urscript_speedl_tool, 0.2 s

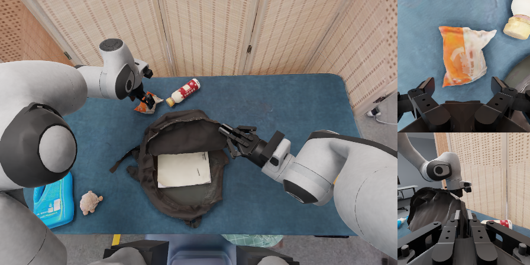R 64 622 282, -79 4 62, 62 12 78, 10. L -276 791 495, 0 100 0, 88 0 -47, 85. Camera 856, -3 91 41, 100 4 0

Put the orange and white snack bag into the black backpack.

speedl(in_tool([0.000, 0.000, 0.000, 0.00, 0.00, 0.00]), a=5) # right
rq_move(255) # right
speedl(in_tool([0.001, 0.002, 0.005, 0.00, 0.00, 0.00]), a=5) # left
rq_move(0) # left
